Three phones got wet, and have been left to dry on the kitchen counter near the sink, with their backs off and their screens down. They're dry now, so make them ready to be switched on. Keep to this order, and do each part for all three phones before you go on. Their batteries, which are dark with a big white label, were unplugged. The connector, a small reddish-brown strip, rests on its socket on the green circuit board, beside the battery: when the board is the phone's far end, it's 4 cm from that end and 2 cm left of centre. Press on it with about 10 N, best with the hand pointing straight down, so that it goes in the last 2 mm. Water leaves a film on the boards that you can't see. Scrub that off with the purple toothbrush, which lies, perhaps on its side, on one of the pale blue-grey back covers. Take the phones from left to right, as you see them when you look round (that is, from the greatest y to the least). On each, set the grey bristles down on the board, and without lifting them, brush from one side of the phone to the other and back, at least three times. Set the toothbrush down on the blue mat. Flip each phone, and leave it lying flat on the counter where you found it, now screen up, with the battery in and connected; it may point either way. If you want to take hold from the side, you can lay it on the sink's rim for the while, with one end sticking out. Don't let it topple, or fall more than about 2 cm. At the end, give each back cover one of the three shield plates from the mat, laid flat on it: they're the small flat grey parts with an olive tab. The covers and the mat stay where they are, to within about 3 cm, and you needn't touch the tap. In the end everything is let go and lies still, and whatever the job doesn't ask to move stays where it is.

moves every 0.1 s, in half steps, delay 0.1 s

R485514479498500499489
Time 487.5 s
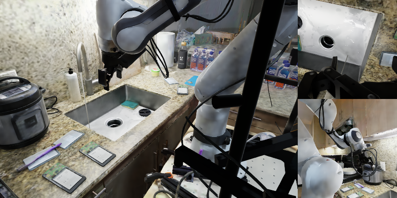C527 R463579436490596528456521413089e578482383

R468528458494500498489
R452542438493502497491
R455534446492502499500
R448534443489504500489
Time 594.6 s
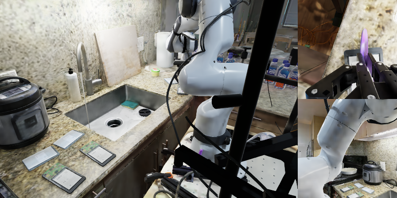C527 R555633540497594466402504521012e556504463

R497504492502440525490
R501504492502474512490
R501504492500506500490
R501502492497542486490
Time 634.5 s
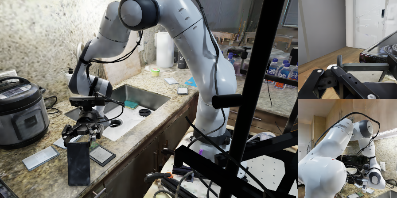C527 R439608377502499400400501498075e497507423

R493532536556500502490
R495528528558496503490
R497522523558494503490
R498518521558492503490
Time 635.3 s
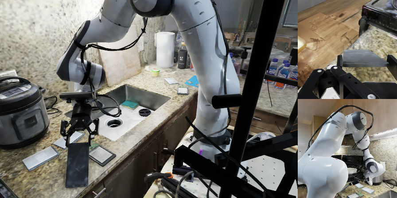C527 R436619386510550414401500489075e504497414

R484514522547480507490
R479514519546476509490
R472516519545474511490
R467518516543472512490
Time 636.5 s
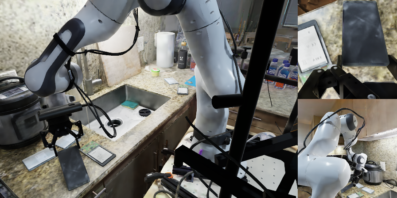C527 R423629389520593469417500444075e505495399

R446526490527462522490
R447524486526460522490
R446524484523460523490
R448524480520458524490
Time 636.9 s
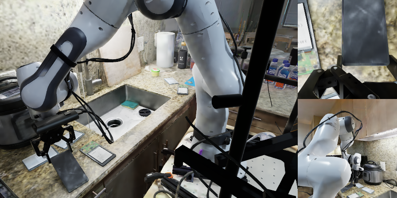C527 R417632386514598486429500429075e503497394

R451524477518458523490
R465518485513468516490
R474514489509472515490
R479512493508476512490
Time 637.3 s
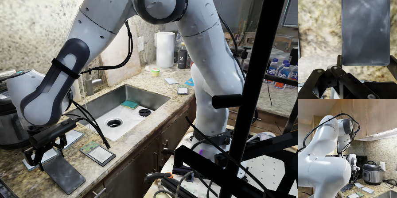C527 R411635382505600497443500418075e502499390

R485514500505482509490
R490516504504488506490
R493520510503492503490
R496520514
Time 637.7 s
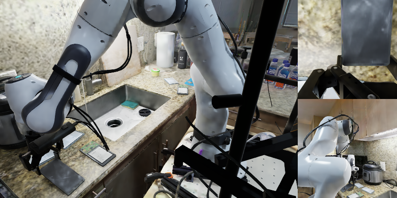C527 R408637380501600499449500414075e501500388

R497518512
R497518512
R498514510
R498514510
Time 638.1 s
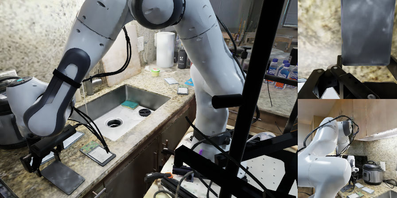C527 R408639380500600500450500413075e500501388

R498512510
R498512510
R498510510
R498510510
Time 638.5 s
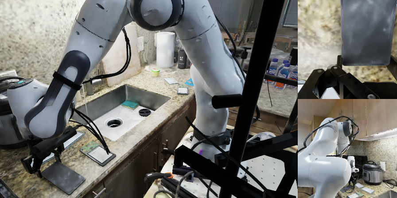C527 R408641380500600500450500413075e499502388

R496508509
R497506507
R497504507
R497502507
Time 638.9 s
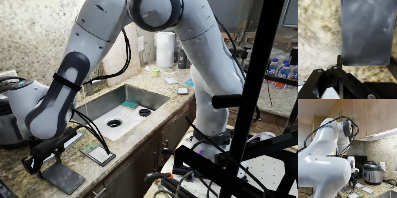C527 R408642381500600500450500413075e499502388

R497502507
R497502507
R497502507
R496500505
R497500503
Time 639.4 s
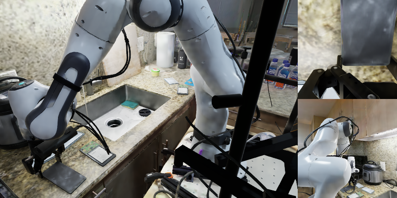C527 R408642381500600501451501413075e499502388

hold
hold
hold
hold
R500500500498502499514
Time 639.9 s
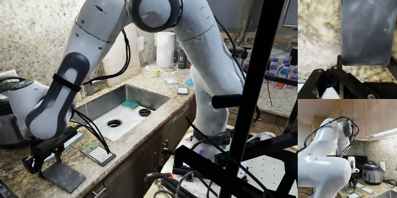C527 R408642382500600501452501412075e499502388

R500500500498502499514
R501500498498502499514
R501500498498502499506
hold
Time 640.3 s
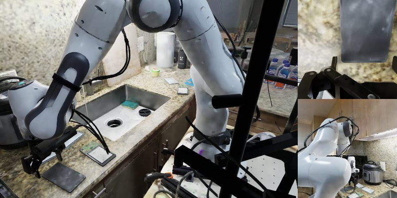C527 R407642382500600501452500413089e499502388

hold
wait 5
R513468499
R523436501
R553434507500502500500
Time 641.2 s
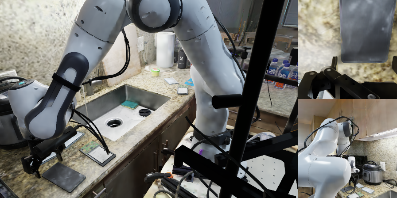C527 R407641382500600500451500413089e499502388

R583438514501506498500
R601454519501506498500
R616470523503508499500
R621478523503508499500
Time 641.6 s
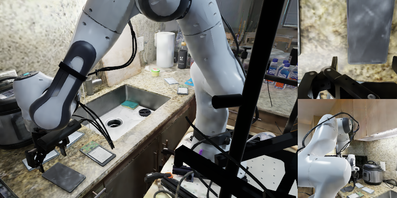C527 R414635382501600499450499413089e505496390

R617482521504510502500
R619482522505510504500
R619480522505510504500
R617480521504508506500
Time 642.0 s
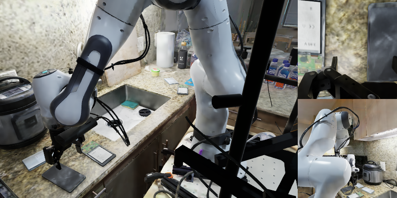C527 R428635385503600499447500415089e512491392

R618480520504508506500
R616480519502508505500
R610480516502508505500
R587480511502508505500
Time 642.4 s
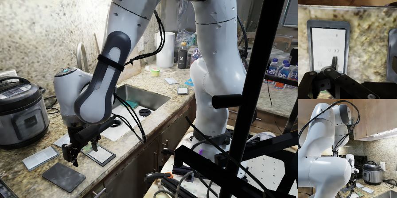C527 R442635388503600499444501417089e520486394

R575480508502506505500
R565482506502506505500
R559484505502506505500
R554486506502506505500
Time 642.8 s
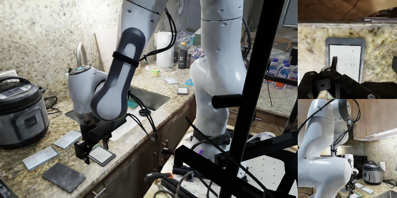C527 R451634390503600499442501418089e527483397

R548486505502504505500
R542486503501504507500
R536488502501504507500
R534488501500504504500
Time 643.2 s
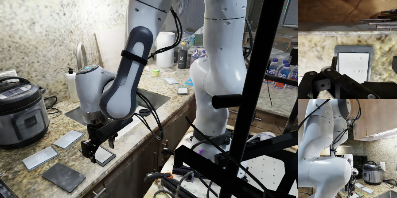C527 R456634391502600500441501419089e530481398

R534488501
R530488500
R526488500502502505500
R520490500502502505500
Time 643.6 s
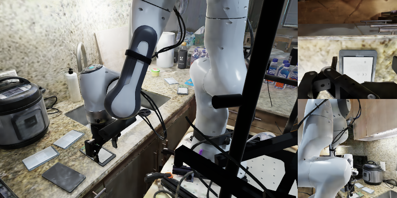C527 R459634391503600500441501419089e532481399

R516490498502502505500
R514490497500502504500
R513490499500502504500
R512492498
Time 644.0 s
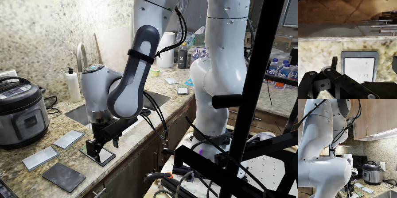C527 R460633391502600500441501420089e533480399

R510492498
R505496498
hold
hold
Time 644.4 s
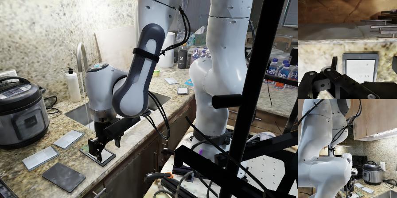C527 R462632391500600500440500420089e536480400

R497502501
R497504501
R497504501
R497504501
R497504501
R497504501
R497504501
R497504501
R497504501
R497502501
R496502500
R496500500
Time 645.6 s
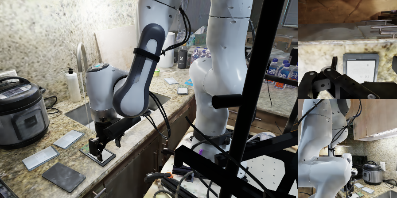C527 R462632391501600500440500420089e536479400

R496500500
R496500500
hold
hold
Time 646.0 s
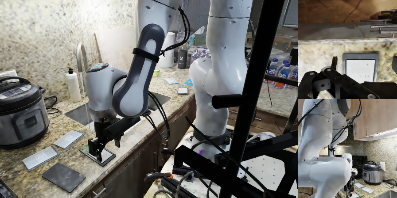C527 R461632391500600500440500420089e535480400

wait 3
R500516500
R497530501
R497534501
R498538499
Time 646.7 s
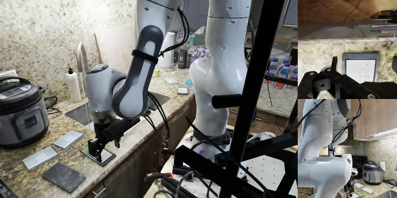C527 R461634391500600500440500420089e534480399

R496534498
R497528497
R498524495
R500520496
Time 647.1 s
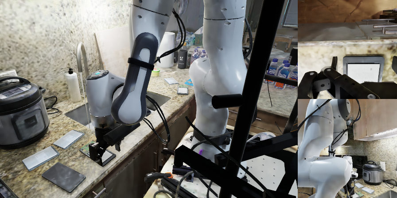C527 R461639392501600501440501420089e529482397

R500516496
R500516496
R502514496
R502516496
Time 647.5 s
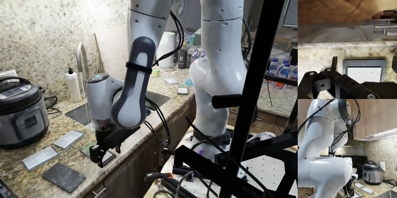C527 R461641392501600501440501420089e526483396

R501512498
R501508498
hold
hold
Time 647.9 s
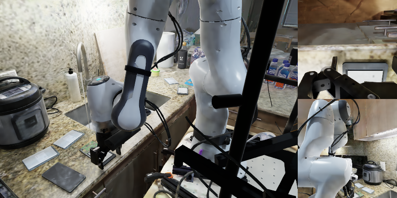C527 R462643392501600501440501420089e524484395

hold
hold
hold
hold
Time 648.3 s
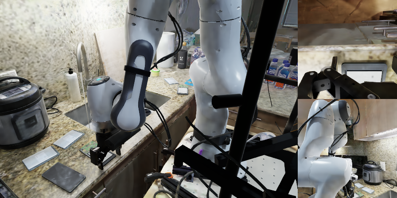C527 R462643391501600500440501420089e524484395

hold
hold
hold
hold
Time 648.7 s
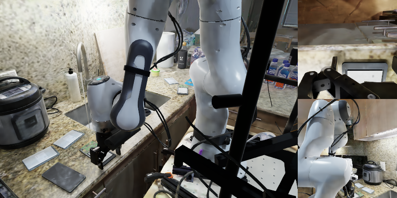C527 R461643391501600500440500420089e524484395

R500500500500500500493
R498500499500500500493
R498500499500500500487
R498500499500500500494
R498500499500500500481
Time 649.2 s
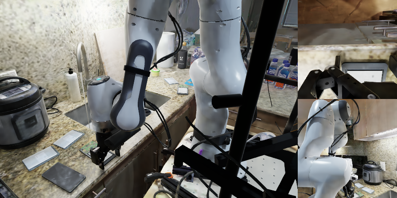C527 R461643391500600500440500420077e524484395

R501502498500500500486
R501500498500500500486
R501500498500500500487
R503488499
R503476499
R517472490
R534468482
R547472476
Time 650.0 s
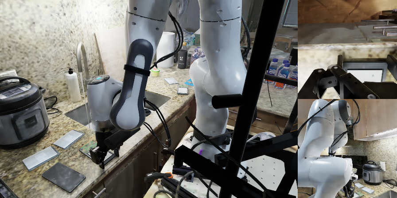C527 R461642391500600500440500420074e525483396

R557476472
R556478471
R550480475
R539484480
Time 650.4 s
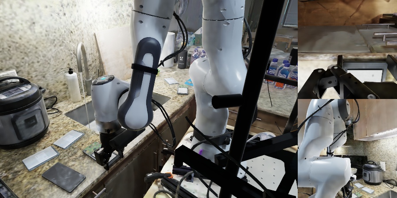C527 R466642389501600500441501419074e528482396

R531490483
R524492484
R518498488
R514502488
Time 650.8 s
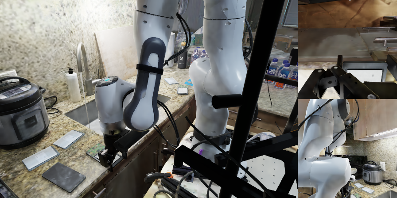C527 R470642387502600500441501419074e529482396

R510504491
R510502491
R510502491
R510500491
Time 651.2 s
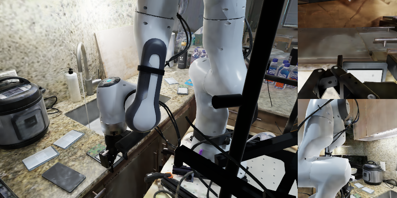C527 R470642387501600500441500419074e529482396

R510500491
R510500491
R510500491
R508500492
R507498494
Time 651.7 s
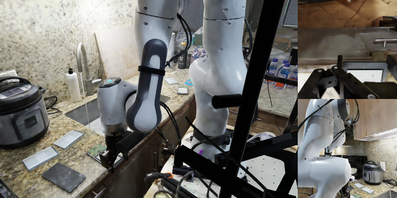C527 R471643387500600500441500420074e529482396

R505498498
R504498500
R504498500
R504498500500500500515
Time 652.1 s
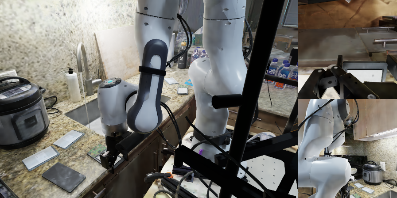C527 R471643386500600500440500420074e529482395

R504498500500500500515
R504498500500500500515
R501496503500500500507
R497496503
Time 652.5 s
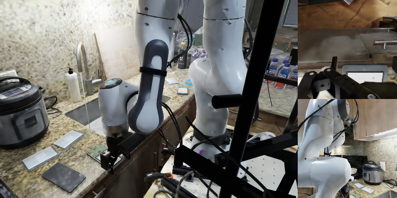C527 R472643386501600500440500420089e529482395

R496494505
R495494502
R495496502
R497496501
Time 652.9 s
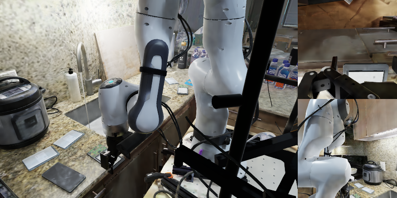C527 R472643386500600500440500420089e529482395

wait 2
R502506501
R502512501
R502516501
R500522500
R500522500
R500520500
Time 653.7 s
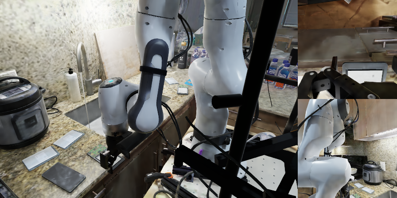C527 R471643386500600500440500420089e530482396

R498518499
R498516499
R496514498
R496514498
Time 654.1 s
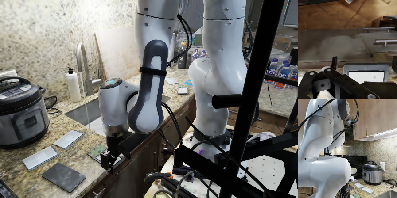C527 R472643386500600500440500420089e529482395

R496514498
R496510498
R495506502
R495502502
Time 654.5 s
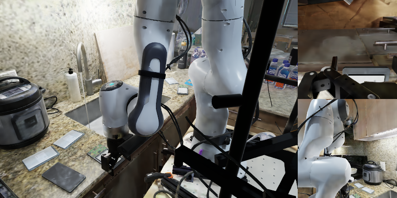C527 R472645386500600500440500420089e527483394

R494498504
R497498503
hold
hold
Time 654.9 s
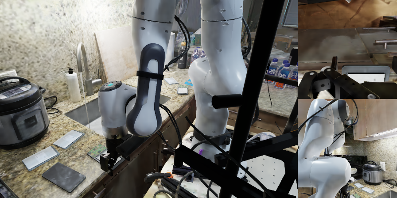C527 R471645386500600500440500420089e526483394

hold
hold
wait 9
R503498499500500500472
R503498499500500500472
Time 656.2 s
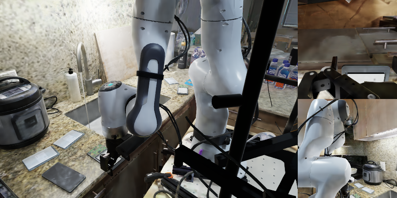C527 R471645386500600500440500420087e526483394

R503498499500500500474
R503498499500500500485
R503498499500500500486
R503498499500500500486
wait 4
R503490499
R501482498
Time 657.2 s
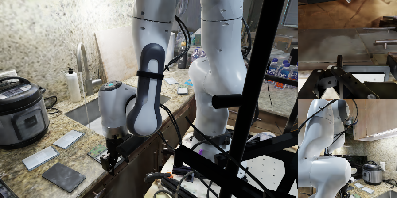C527 R471645386500600500440500420075e526483394

R498472499
R496462498
R496448500494512493490
R496438498487524486490
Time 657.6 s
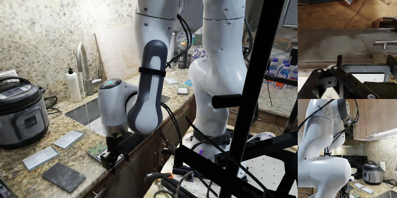C527 R472643386501600500440501420075e530482396

R494428499479534478490
R483424499473534476490
R477424503469534476490
R473428508468534478490
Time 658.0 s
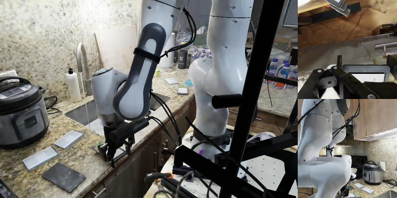C527 R474634385512599490429502430075e538479400

R472432510466534477490
R473434508466534477490
R471438507464534478490
R468440508463532480490
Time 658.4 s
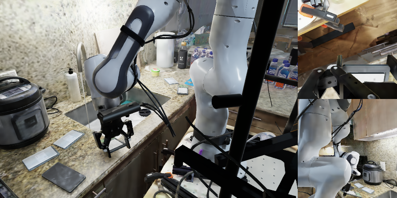C527 R473624385521593471417501444075e542478404

R467444510462532482490
R467446512462530482490
R466448514459530483490
R465452516459528483490
